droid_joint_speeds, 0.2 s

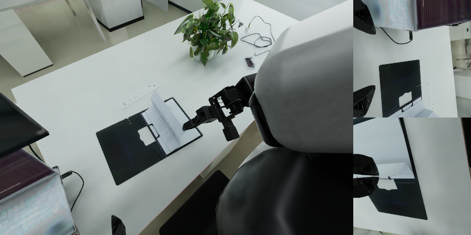R joints -1 -45 21 -128 61 -31 59, 359 -90 159, 40 47 -79, 15 82 56, 1. L joints 56 7 50 -160 27 48 -34, 270 345 254, 79 -20 -57, -26 -97 -2, 92. Camera 115 178 798, 41 -37 -83, -67 -75 0

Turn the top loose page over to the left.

[-0.18, 0.16, 0.16, -0.03, 0.00, 0.06, 0.32, 1.00, 0.00, 0.00, 0.00, 0.00, 0.00, 0.00, 0.00, 0.00]
